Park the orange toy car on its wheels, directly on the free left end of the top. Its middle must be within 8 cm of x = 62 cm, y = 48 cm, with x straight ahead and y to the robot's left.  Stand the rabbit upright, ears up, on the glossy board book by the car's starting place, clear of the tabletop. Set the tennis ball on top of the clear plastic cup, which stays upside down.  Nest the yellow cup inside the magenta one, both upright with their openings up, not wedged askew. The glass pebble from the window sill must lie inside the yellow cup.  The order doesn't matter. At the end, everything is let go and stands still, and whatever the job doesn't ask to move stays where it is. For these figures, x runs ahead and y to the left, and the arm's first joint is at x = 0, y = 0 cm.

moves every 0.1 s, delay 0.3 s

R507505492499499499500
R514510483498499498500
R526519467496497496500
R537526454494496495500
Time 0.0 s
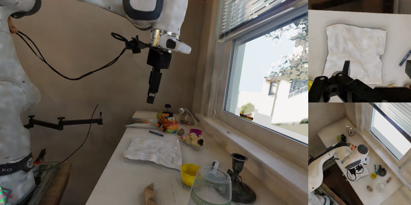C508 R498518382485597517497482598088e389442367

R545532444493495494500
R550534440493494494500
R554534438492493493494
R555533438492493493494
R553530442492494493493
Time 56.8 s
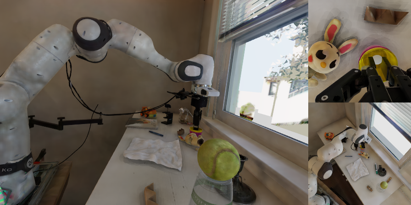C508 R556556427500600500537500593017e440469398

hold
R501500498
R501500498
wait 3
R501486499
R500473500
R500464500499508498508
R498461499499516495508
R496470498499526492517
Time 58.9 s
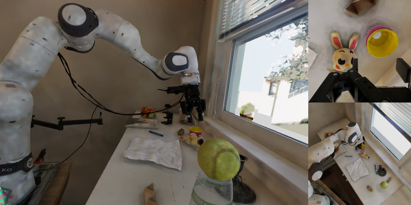C508 R552543420520595478590490542071e425459401

R478501484496522495508
R484499489498514497500
R488498493499509499500
R491497496500505500500
R492496498500503500500
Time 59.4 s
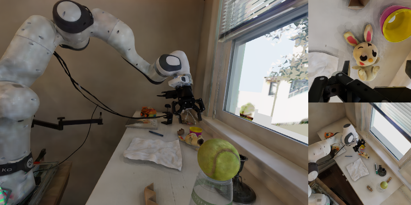C508 R545545414521591464598483513089e420457402

R493496499
R493496500
R493497500
R495498500
R497499500
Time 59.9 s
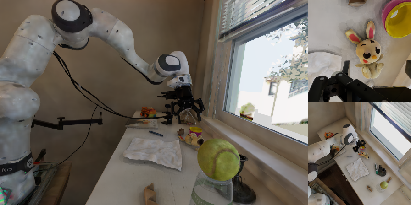C508 R544544413520591463598482509089e420456402

hold
hold
hold
R501501501
R501501501
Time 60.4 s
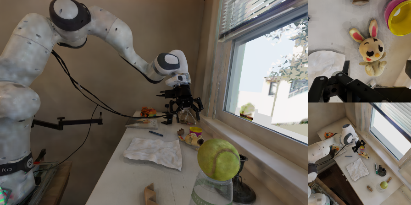C508 R543544413519591463598482509089e419455401

R501501501
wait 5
R503509496
R505518492
R508531487500501500490
R513540484500500499490
R514540486501500499489
R514537489
R512529494
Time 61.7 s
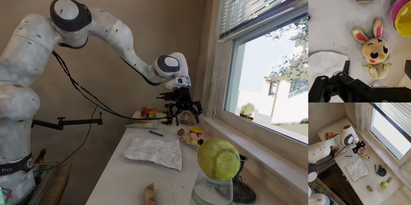C508 R542549410518590461598484508078e420456402

R511522497
R509514500503499499500
R508509502503499499500
R507505503503499499500
R507504504503499499500
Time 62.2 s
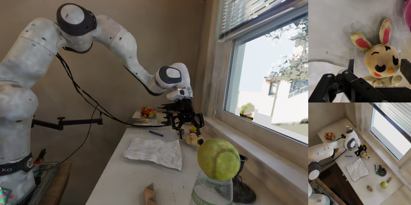C508 R544559405517590460598484507076e423459404

R507504504503499499500
R507504504503499499500
R507504502
R505503501
R503501500
